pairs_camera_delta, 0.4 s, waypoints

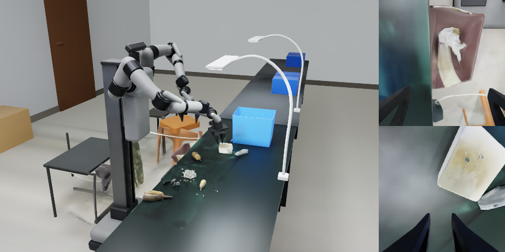R 176 91 1933, 15 91 38, 96 -24 18, 23. L 0 -33 2092, -1 94 34, -94 -12 31, 89. Camera 833, 0 -94 -34

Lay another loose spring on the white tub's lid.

R: position x=-72 y=+49 z=-129 rotation rx=-0.5 ry=+0.9 rz=+4.3 grip=+1 | L: position x=+0 y=+0 z=+0
